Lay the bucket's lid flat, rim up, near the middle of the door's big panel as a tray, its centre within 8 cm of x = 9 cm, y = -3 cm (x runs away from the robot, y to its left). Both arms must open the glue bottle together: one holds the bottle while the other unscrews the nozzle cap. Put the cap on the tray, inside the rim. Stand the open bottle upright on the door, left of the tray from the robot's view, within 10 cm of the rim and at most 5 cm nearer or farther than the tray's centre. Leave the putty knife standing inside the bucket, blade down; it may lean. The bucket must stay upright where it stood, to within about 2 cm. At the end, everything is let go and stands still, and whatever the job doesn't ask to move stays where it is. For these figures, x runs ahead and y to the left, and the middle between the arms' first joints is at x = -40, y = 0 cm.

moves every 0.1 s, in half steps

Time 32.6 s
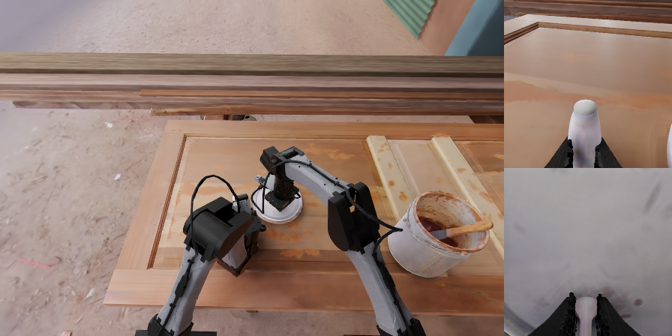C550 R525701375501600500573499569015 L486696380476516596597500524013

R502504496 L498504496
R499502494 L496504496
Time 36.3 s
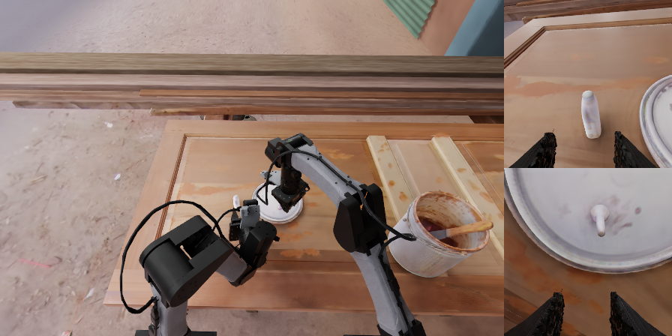C550 R530686366505599490573503568033 L490682364476524594597515521040

R493432515519500510500 L496480498506496495500
R493436515519500508500 L498490500
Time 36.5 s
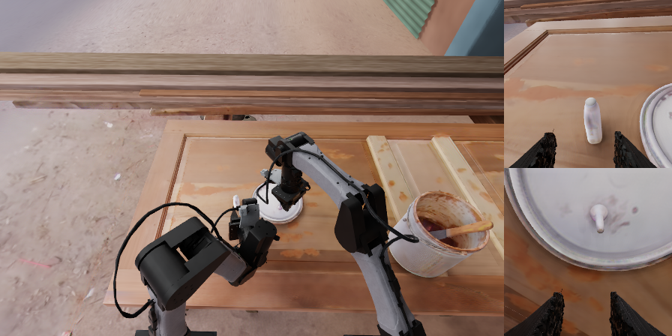C550 R530683367504600493573502568033 L490681364475523594596513523040

R495446513517500508500
R495466511511500505500
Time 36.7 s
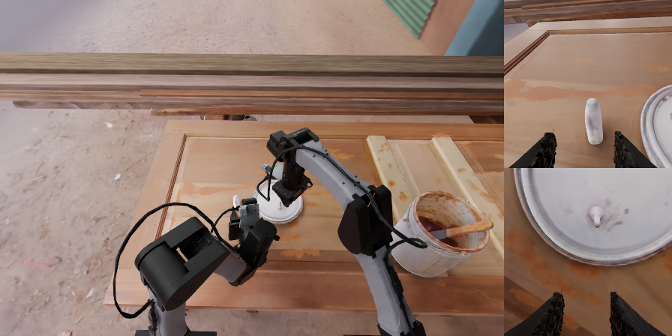C550 R529679367502600496573501568033 L490680364474523594596513523040

R497488508
R499506506
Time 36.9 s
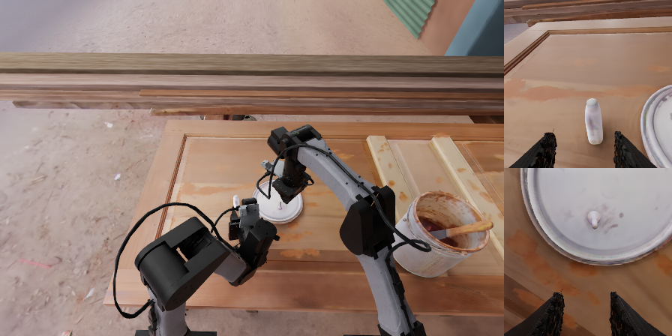C550 R529676368500600500573500568033 L490680364474523594596513523040

R502514502
R502516500
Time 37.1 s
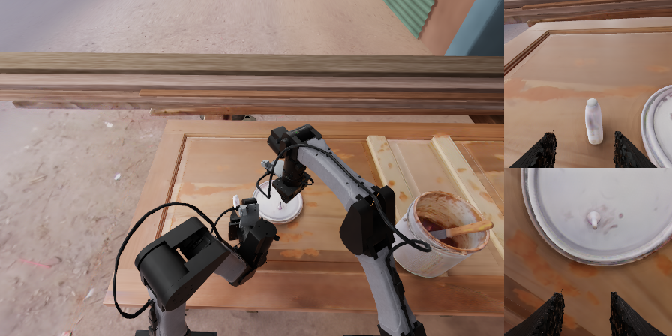C550 R529676368500600500573500568033 L490680364474523594596513523040

R502516500
R502516500
R502514500
R502514500
R500514500
R500514500
R500512500
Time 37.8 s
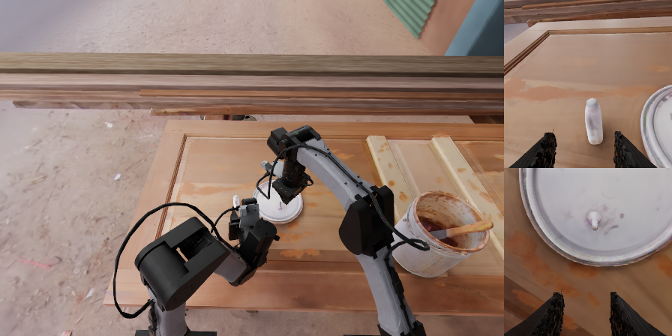C550 R529677368501600499573500568033 L490680364474523594596513523040

R500506500
hold
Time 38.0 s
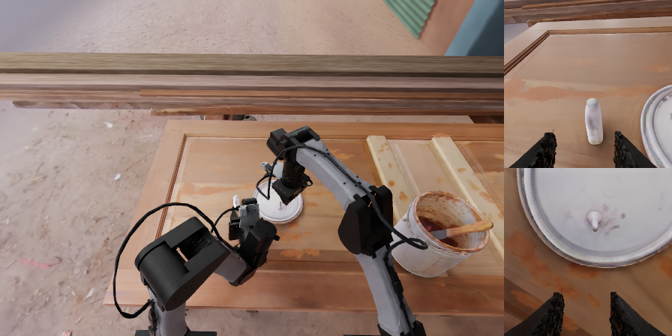C550 R529678368501600498573500568033 L490680364474523594596513523040

hold
hold
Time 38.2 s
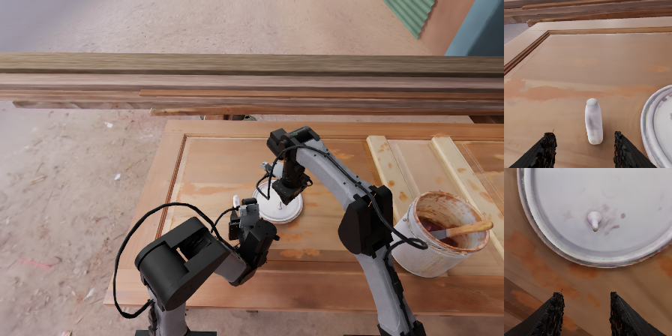C550 R529678368501600498573500568033 L490680364474523594596513523040

hold
hold
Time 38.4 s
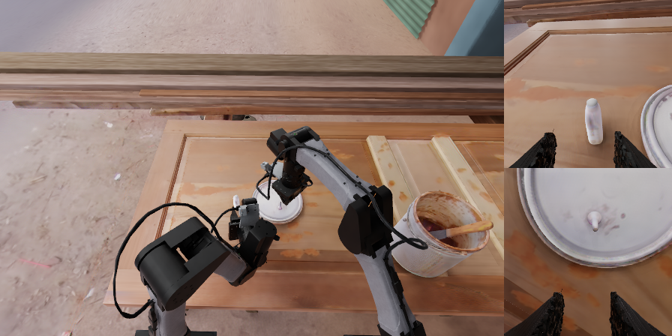C550 R529678368501600498573500568033 L490680364474523594596513523040

hold
hold
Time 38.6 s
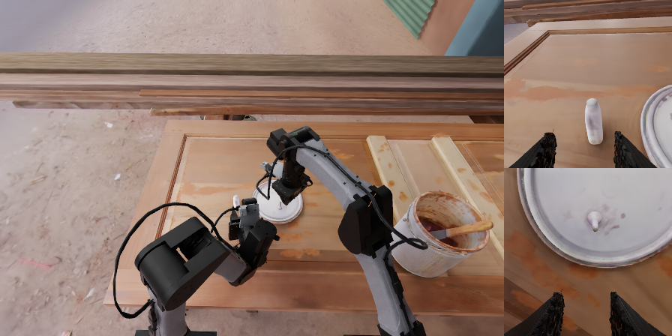C550 R529678368501600498573500568033 L490680364474523594596513523040

hold
hold
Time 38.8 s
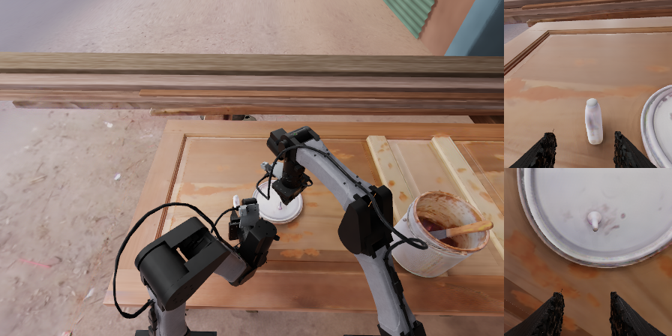C550 R529678368501600498573500568033 L490680364474523594596513523040

hold
hold
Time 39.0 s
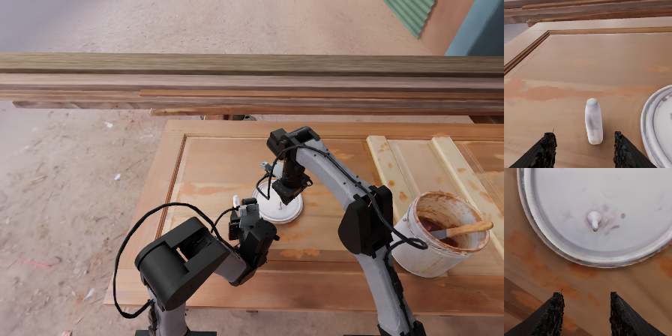C550 R529678368501600498573500568033 L490680364474523594596513523040

hold
hold
